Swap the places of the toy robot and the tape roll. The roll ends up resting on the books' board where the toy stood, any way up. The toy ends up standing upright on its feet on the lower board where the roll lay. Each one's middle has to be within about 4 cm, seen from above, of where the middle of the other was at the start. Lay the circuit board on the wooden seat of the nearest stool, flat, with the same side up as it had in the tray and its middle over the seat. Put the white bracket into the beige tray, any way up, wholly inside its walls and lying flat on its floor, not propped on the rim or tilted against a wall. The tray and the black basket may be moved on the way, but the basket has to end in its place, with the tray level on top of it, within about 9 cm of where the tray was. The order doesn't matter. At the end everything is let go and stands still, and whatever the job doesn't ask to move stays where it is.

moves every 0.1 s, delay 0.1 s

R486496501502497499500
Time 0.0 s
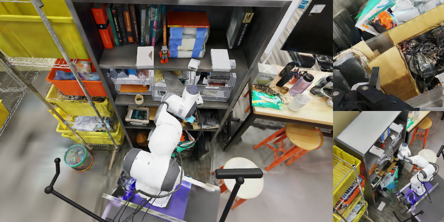C557 R528761415496598518411488544089e483670294

R471492502503495498500
R463490501505494498500
R466492500505494498500
R468493501504494499500
R466492503504495498500
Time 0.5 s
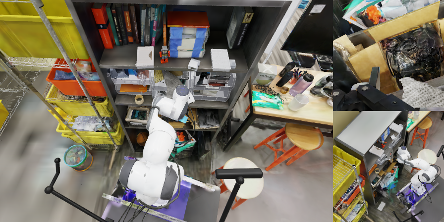C557 R511757416497597524406489532089e482673286

R466491504504495498500
R467492504505494498500
R467493504504494499500
R467493506504494498500
R466493507504494498500
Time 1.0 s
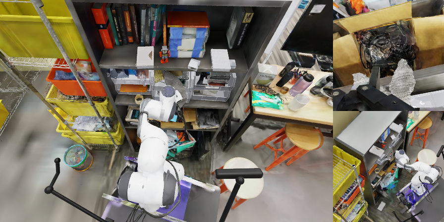C557 R493753419497595531402491520089e482675281

R467494508505495498500
R469495509505494498500
R468495511505494498500
R468495512504494499500
R469495515504494498500
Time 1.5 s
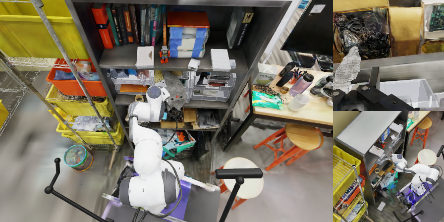C557 R478750424497592538401493509089e483675281

R469496517504494498500
R469496516504494498500
R470497517504494499500
R471496519504494499500
R473498518504495498500
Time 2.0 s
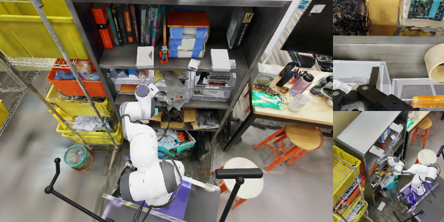C557 R462748432495589544400496497089e483673287

R483499512502497498500
R488499509502498499500
R489498510502497499500
R487499511502497499500
R489500509
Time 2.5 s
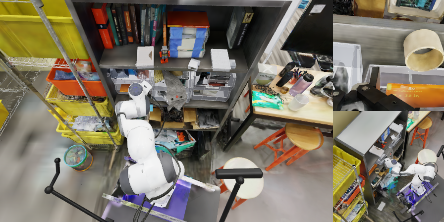C557 R454747438494588547400498491089e482670293

R492499507501499499500
R493499506501498499500
R495499505
R495499505501499500500
R494499505502499499500
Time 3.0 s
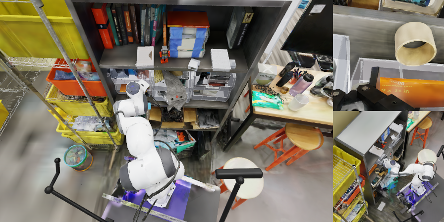C557 R450747441494587549401499488089e481669296

R494500505
R497501503
R499500502
hold
hold
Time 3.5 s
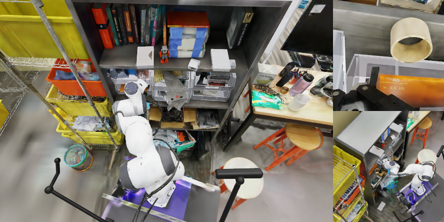C557 R449748442494587549401500488089e481669301

hold
R499513508
R498526515
R497535520
R498519512
R498514508
R498515508
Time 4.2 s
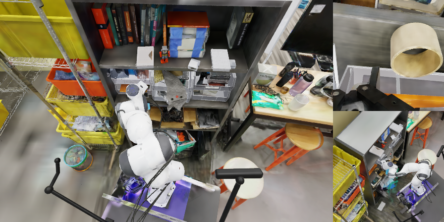C557 R448758448494587550401500488089e480667310

R499522512
R499517511
R499510507
R498508505
R499509506
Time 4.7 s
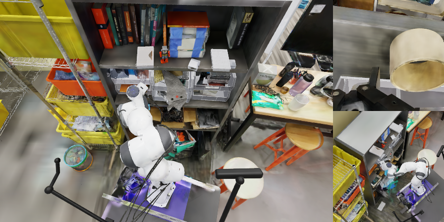C557 R447767453494587549401500488089e480667319

R500508506
R499506504
R499505503
R499506504
R500506504
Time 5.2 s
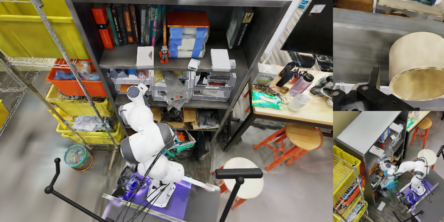C557 R447771455494587549401500488089e480667323

R500503503500499500460
R500500501500499500460
R500499500500500500460
R500500499500500500460
R500500499500500500460
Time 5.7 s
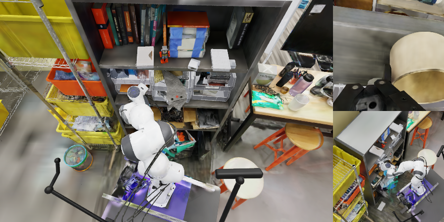C557 R447771455494587550401500487066e480667323

R500500499500500500460
R500500499500500500460
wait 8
R498481487
R496462475
R492454460
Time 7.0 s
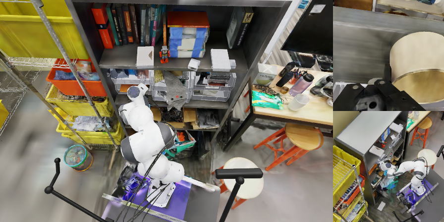C557 R446764451494586550401500487066e480668316

R491464455
R493468462
R493461467
R493452476
R495449484
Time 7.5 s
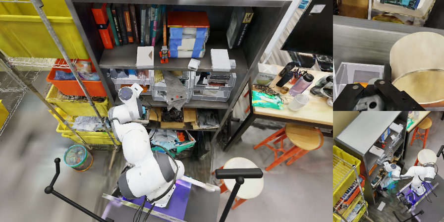C557 R441742431494586550401500487066e481672289

R497447496
R498447501
R498446503
R499446502
R498445502
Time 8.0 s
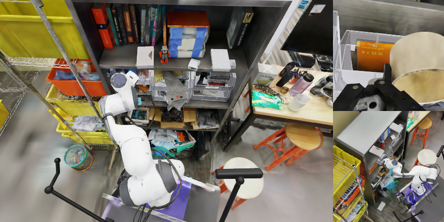C557 R440710430493586550401499487066e482673285

R498446503
R499446504
R499446503
R498445503
R498445503
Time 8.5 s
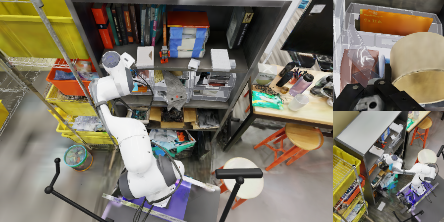C557 R438682431493586550401499487066e482670294

R498446506
R498447509
R499468522
R501488534
R501500539
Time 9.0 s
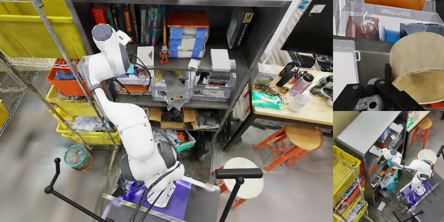C557 R438665441493587549401500487066e481668308

R501503534
R501507527
R501511524
R501508521
R502507513
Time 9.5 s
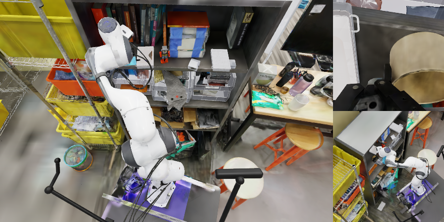C557 R438670452493587549401500487066e481667318

R501508508
R501509507
R501507506
R501505506
R501505505
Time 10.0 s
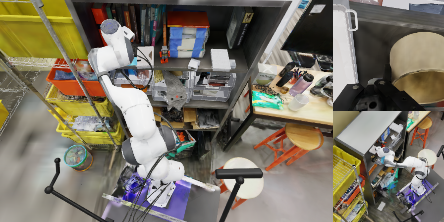C557 R438673455493587549401500487066e481667320

R501506506
R501506506
R502503505
R502501503
R501501502
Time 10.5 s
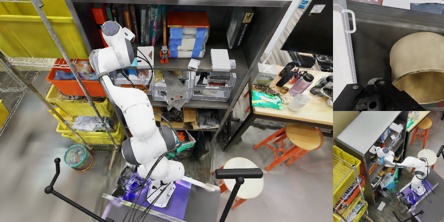C557 R439675457494587550401500487066e481667320

R501501502
R501501502
R501501502
R501501502
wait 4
R500501500500500500523
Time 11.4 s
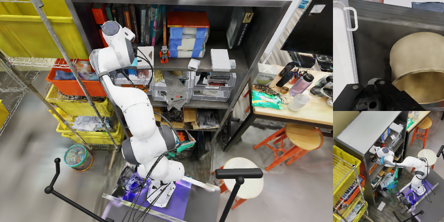C557 R439675457494587550401500487066e481667320

R500501500500500500523
R500501500500500500523
R499497500500500500515
R501476487500500500506
R503460476
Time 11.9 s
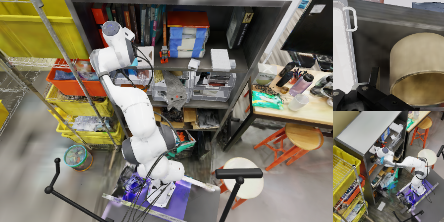C557 R439671455494587550401500487088e481667321

R504450470
R503454471
R501475487
R500493497
R499504504
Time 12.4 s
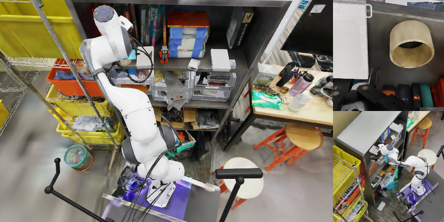C557 R440656446494587549401500487088e481667321

hold
R500498498
hold
hold
hold
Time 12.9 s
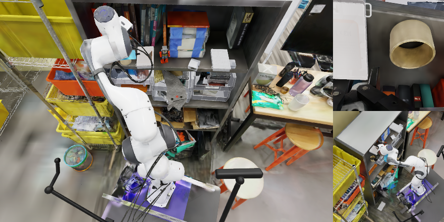C557 R440656446494587549401500488088e482667321

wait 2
R517498502e502500498
R560491505500502500500e507499495
R609484501499504500500e512499492
R629480489499504501500e514499489
R612482479e512499489
R569489481501500501500e507500491
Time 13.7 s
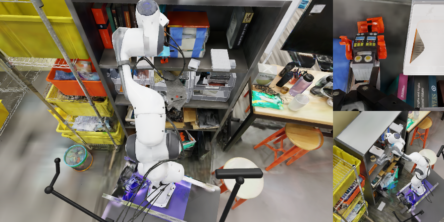C557 R492648442497587549400500494088e486666318

R523497492e502500496
R497501500
R496501502
hold
hold
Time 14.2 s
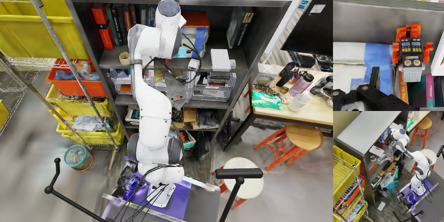C557 R497648440496587550400499494088e487666316

hold
hold
R499509512500499500494
R498519523500497500494
R498522527500496500495
R498519521
